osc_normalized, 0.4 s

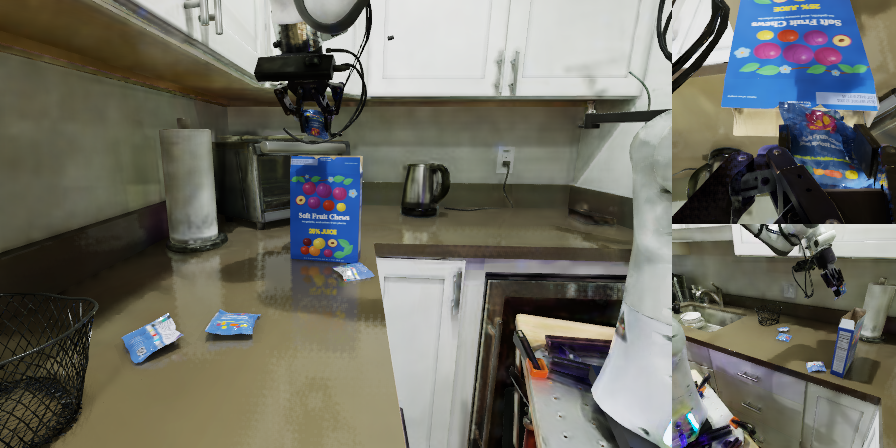R 577 -197 317, 9 -55 -83, 99 16 0, 51. Camera 239 533 289, 36 -91 -23, -93 -37 1

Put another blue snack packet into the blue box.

[0.000, 0.000, 0.000, 0.010, -0.005, -0.006, 0.75]
